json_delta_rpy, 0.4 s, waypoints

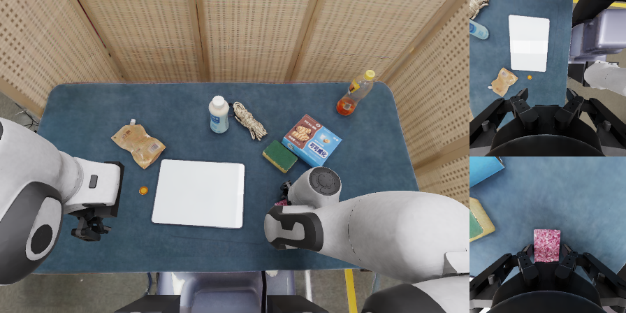R 382 -223 12, 0 0 -100, -90 -43 0, 67. L 324 247 309, -3 -2 -100, -100 -3 3, 85. Camera 230 -12 877, 36 -2 -93, 0 -100 3

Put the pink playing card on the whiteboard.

{"right": {"position": {"x": 0.1, "y": 1.3, "z": 0.2}, "rotation": {"roll": 0.1, "pitch": -0.4, "yaw": -0.2}, "grip": 0.14}}
